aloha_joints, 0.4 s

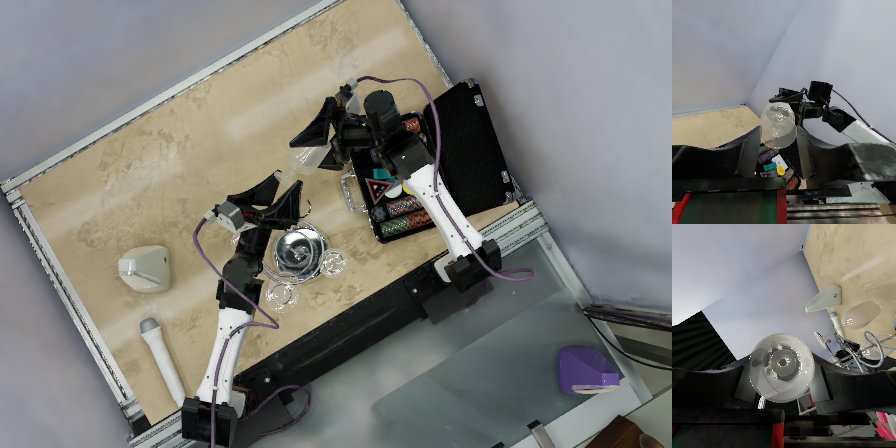R joints 1 89 86 -25 -54 89, 394 -139 361, 51 81 -28, -47 -2 -88, 66. L joints -42 92 70 35 6 -39, 355 -78 384, 63 -74 24, -70 -41 58, 56. Camera 174 -78 1572, 5 -4 -100, -52 -86 1
[-0.736, 1.602, 1.222, 0.615, 0.109, -0.676, 0.64, 0.017, 1.559, 1.505, -0.436, -0.934, 1.555, 0.75]

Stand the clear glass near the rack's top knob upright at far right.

[-0.738, 1.604, 1.224, 0.612, 0.099, -0.675, 0.49, 0.015, 1.555, 1.499, -0.420, -0.955, 1.555, 0.62]
